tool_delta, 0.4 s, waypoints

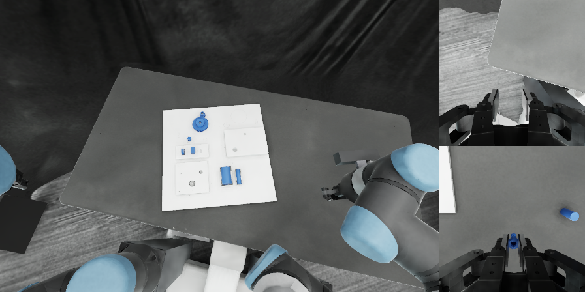R 318 619 100, -1 100 0, 100 1 8, 11. L -468 490 105, 0 100 0, 100 0 9, 29. Camera 758, 0 93 37, 100 0 0

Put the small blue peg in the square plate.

R599393508500500500489 L500500500500500500501
